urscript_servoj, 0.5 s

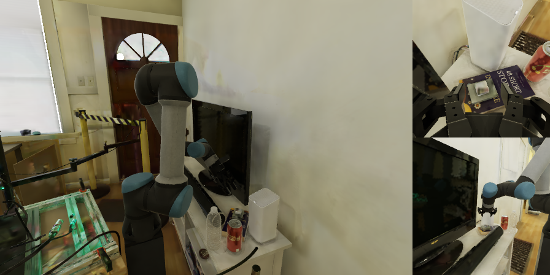R joints -313 -100 -135 -52 49 116, 446 45 166, 33 -61 -72, -88 -47 0, 52. Camera -44 -722 676, 40 88 -25, 91 -42 0
servoj([-5.4601, -1.7445, -2.3648, -0.9023, 0.8518, 2.0166])
rq_move(98)

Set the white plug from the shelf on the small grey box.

halt
